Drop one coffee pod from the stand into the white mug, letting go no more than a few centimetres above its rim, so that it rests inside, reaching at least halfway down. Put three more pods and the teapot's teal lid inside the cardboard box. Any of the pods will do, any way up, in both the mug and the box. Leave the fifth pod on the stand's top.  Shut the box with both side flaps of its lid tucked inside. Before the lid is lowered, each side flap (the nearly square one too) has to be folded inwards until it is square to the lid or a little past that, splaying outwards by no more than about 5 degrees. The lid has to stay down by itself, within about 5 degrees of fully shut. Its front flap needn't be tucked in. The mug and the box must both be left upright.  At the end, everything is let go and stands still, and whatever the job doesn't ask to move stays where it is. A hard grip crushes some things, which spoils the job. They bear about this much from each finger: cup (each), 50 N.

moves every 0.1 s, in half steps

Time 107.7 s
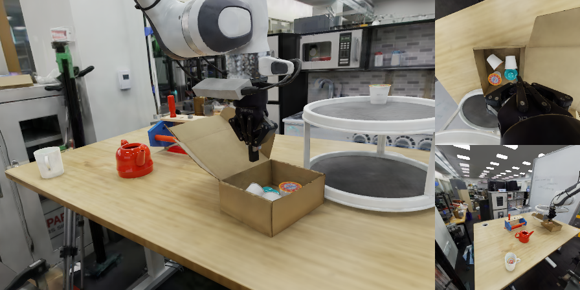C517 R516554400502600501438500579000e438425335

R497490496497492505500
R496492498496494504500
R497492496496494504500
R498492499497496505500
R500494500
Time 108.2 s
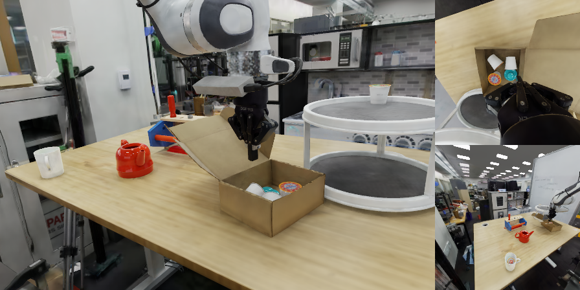C517 R515553399500600500436500577000e438425335

hold
hold
hold
hold
hold
R502474505
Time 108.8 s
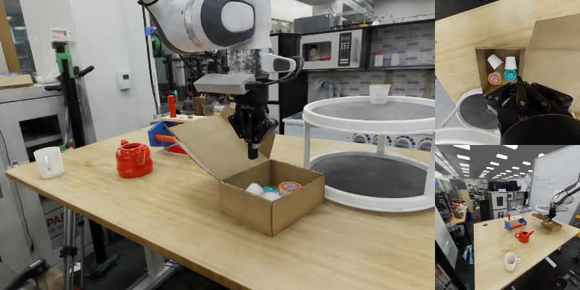C517 R515553399499600500436500576000e438425335

R505446512
R520424546
R530408578
R541408610
R549414630
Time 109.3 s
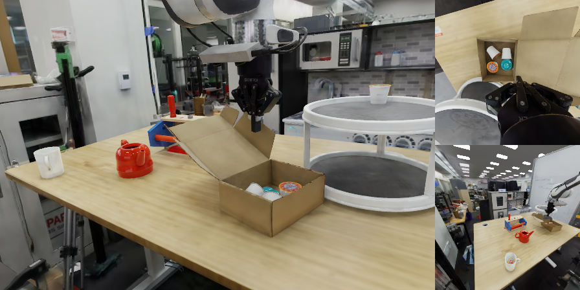C517 R519538410499600501434499575000e438425336

R553436632499504497500
R555458628
R547500598496506498500
R541530570494506499500
R531574540494506499500
